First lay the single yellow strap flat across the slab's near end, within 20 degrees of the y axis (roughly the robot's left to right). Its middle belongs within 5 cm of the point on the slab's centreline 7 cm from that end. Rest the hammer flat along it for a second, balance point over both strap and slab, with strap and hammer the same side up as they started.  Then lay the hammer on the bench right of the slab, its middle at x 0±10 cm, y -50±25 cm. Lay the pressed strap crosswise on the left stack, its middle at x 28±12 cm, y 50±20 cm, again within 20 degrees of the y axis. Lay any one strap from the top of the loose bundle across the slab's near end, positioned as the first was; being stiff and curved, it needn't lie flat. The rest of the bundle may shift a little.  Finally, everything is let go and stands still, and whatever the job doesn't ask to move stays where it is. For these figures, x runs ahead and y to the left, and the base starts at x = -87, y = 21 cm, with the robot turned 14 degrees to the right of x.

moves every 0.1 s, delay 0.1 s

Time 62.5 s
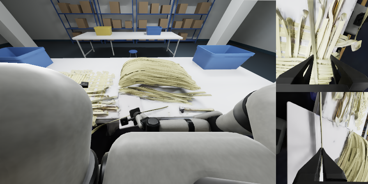C545 R487637327457575550474437573003e587580285 L394611349516599505529500404049e413522269

R495502499
R496499499501499501520
R496499499501499501520
R496499500500499500515e498497504
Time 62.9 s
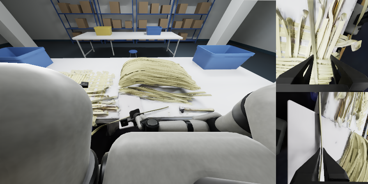C545 R486639326457575550474437573013e586581284 L394611349516599505529500404049e413522269

R497499500e498497504
R498497502
R499498501
hold
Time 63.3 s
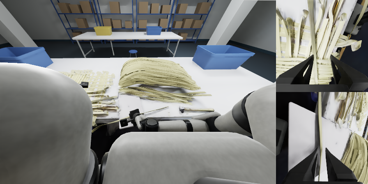C545 R486639326456575549474437573022e586580285 L394611349516599505529500404049e413522269

R504490494
R510482489
R518475492499501500500
R526475499497503499500
R532473518491507499500
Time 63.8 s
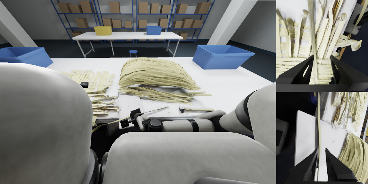C545 R490629323455574549475436573022e591575285 L394611349516599505529500404049e413522269

R536474533486509500500
R538471543487510500500
R536475534485508500500
R526481525488506500500
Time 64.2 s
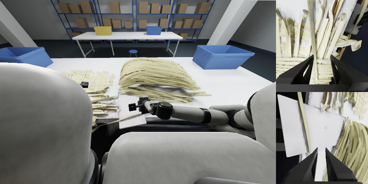C545 R502620337460582540485451586022e598568285 L394611349516599505529500404049e413522269

R520484519492505500500e508479506
R508493505495502500500e504485504
R506497504
R503500502
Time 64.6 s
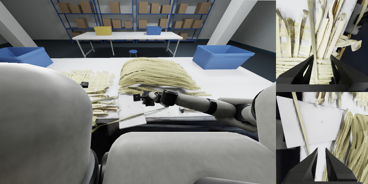C545 R508615342461586533490461591022e601562287 L394611349516599505529500404049e413522269

R503500501
R503500501
R503500501
hold
hold
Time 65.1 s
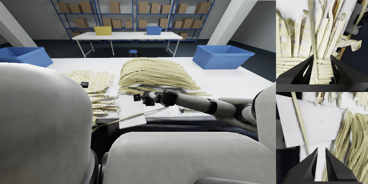C545 R509616342462586533490460591022e601562287 L394611349516599505529500404049e413522269

hold
hold
hold
hold
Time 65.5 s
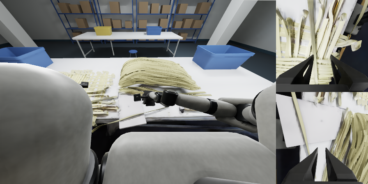C545 R509616342462586533490460591022e601561287 L394611349516599505529500404049e413522269

hold
hold
hold
hold
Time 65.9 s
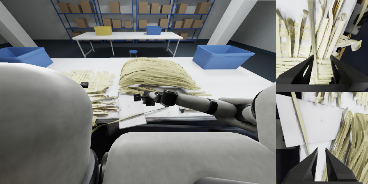C545 R509616342462586533490460591022e601561287 L394611349516599505529500404049e413522269

hold
hold
hold
hold
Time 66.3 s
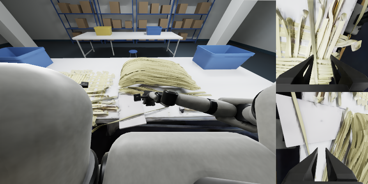C545 R509616343462586533490460591022e601561287 L394611349516599505529500404049e413522269

done
